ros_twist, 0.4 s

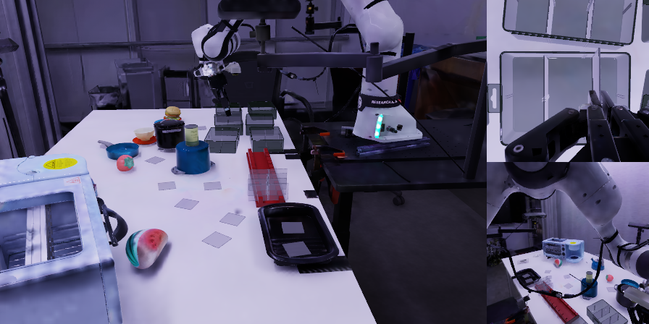R 488 -298 86, -30 2 -95, -3 100 4, 7. Camera 500 1313 534, -4 -92 -38, -100 5 0

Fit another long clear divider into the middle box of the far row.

twist: {linear: {x: 0.003, y: 0.000, z: -0.010}, angular: {x: 0.00, y: 0.03, z: 0.00}}
gripper: {position: 0.000}
